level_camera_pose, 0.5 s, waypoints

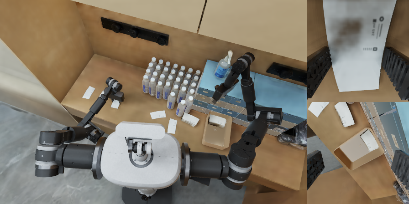R 407 987 553, -1 100 -4, 78 3 62, 80. L -277 1327 711, 1 100 0, 94 -1 -34, 59. Camera 1346, 1 88 47, 100 -1 0
R602747388499600496578503562080 L431832428501600500594499466059

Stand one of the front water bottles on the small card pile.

L431833428500600499594500465080
